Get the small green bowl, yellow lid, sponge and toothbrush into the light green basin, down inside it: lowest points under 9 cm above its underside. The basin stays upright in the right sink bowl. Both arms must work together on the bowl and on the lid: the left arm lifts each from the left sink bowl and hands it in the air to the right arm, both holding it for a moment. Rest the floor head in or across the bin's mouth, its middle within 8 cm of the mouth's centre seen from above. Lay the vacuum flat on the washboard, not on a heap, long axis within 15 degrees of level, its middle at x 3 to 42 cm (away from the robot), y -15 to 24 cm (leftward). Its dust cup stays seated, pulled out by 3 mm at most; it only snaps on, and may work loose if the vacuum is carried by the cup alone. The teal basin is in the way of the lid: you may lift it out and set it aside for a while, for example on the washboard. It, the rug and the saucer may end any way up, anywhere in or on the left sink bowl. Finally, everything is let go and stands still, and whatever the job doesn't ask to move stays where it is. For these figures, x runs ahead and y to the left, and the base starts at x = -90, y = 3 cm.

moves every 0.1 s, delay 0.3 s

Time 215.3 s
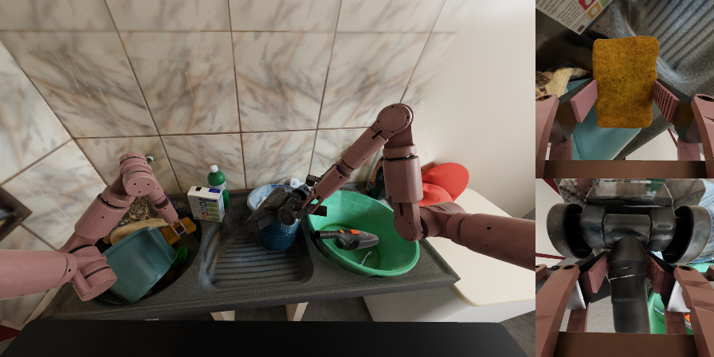C539 R527612344456590506543515589044e587591314 L419650353500599514570510429061e386609308 E500539

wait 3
R502501506
R504502512499499499490
R509504527498499498490
R512506539498500498490
R515506546498500497490
R517506550498500497490
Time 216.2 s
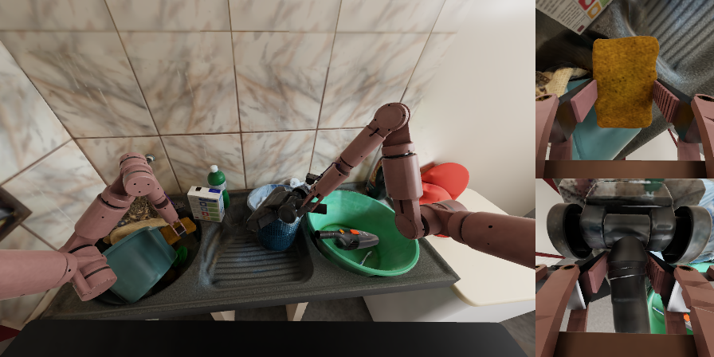C539 R528613347457590504542516589044e588589315 L419650353500599514570510429061e386609308 E500539

R516506545498500498490
R513506538498499498490
R510510534
R509513531499500499490
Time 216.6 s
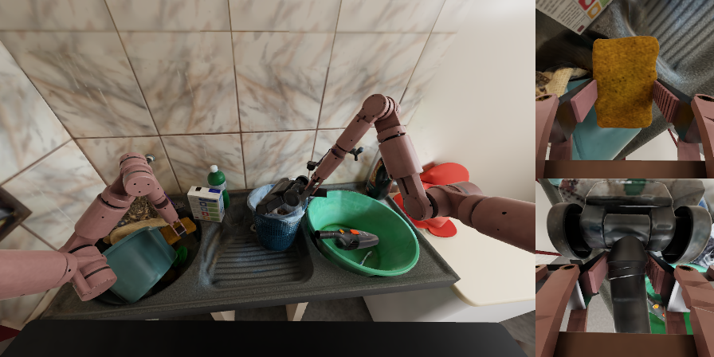C539 R534616367460592501543517589044e592579321 L419650353500599514570510429061e386609308 E500539

R506522523
R501527516
R500529507
R499527499
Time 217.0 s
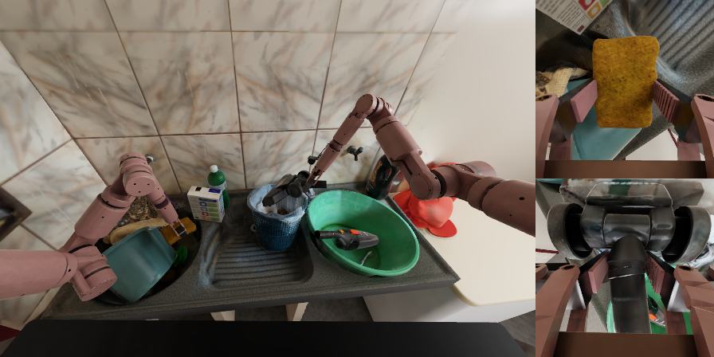C539 R539622382462592499543518589044e591568324 L419650353500599514570510429061e386609308 E500539

R499526497
R500524496
R499521496
R498519497
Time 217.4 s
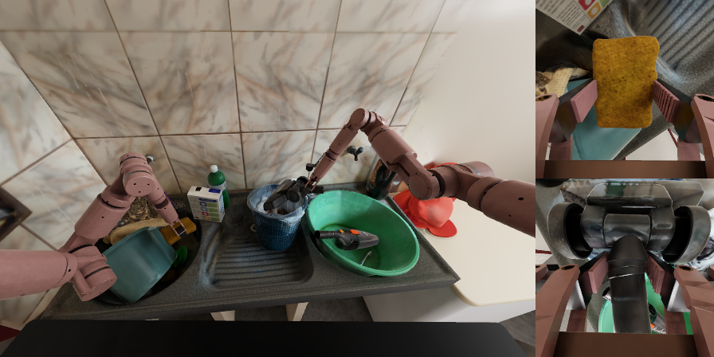C539 R539633385462592499543518588044e591569323 L419650353500599514570510429061e386609308 E500539

R498516498
R498512498
R499509499
R499508500
